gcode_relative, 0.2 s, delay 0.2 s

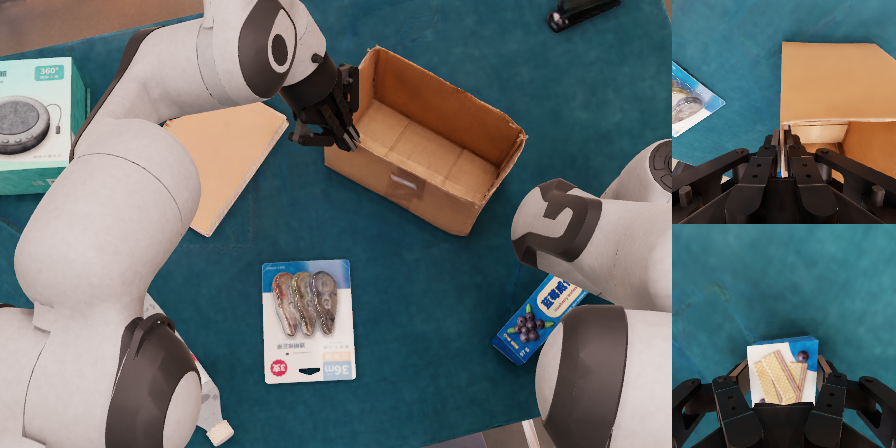R 376 -448 41, 0 0 -100, -82 -57 0, 53. L 570 -142 145, -36 -35 -87, 70 -71 -1, 4. Camera 118 -33 1252, 29 -6 -95, -21 -98 0

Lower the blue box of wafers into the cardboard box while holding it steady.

T1 G91 G1 X-1.3 Y1.0 Z0.9 A0.0 B0.0 C0.0 S12.4
T2 G91 G1 X0.0 Y0.0 Z0.0 A0.0 B0.0 C0.0 S0.4
